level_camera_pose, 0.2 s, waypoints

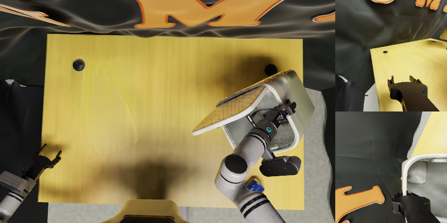R 342 717 60, 64 57 52, -52 82 -25, 10. L -486 1023 -108, 33 59 74, 91 1 -41, 64. Camera 1134, 0 100 5, 100 0 0
R586679265564557552448582475010 L378756223533559574591501459064

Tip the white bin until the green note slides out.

R585679265564557552448582475000
